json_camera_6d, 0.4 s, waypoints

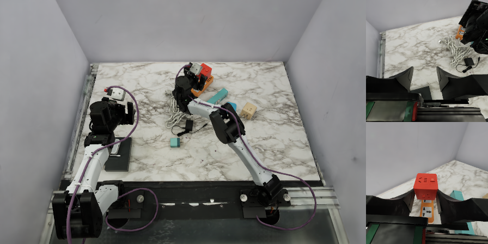R 91 -240 1098, 62 -70 36, 79 56 -27, 60. L -242 -56 924, 21 -62 75, 97 20 -11, 68. Camera 960, 0 -49 -87
{"right": {"position": [0.091, -0.240, 1.098], "rotation": [0.012, -0.446, -0.895, 0.787, 0.557, -0.267], "gripper": 0.060}, "left": {"position": [-0.242, -0.056, 0.924], "rotation": [0.084, -0.757, -0.648, 0.974, 0.199, -0.107], "gripper": 0.068}}

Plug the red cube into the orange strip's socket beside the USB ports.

{"right": {"position": [0.089, -0.231, 1.118], "rotation": [-0.010, -0.454, -0.891, 0.797, 0.534, -0.281], "gripper": 0.018}, "left": {"position": [-0.242, -0.057, 0.925], "rotation": [0.080, -0.759, -0.647, 0.975, 0.195, -0.108], "gripper": 0.068}}
